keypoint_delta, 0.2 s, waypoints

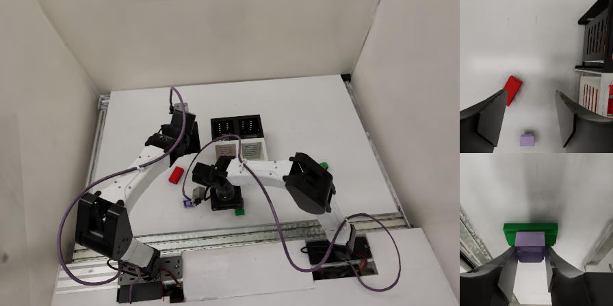R 6 932 373, 2 100 -1, -9 1 100, 31. L -173 800 531, -10 72 69, 99 1 14, 61. Camera 966, -2 85 53, 100 2 0

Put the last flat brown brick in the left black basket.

R500512500506499508508501486 L500500500504500501496500499
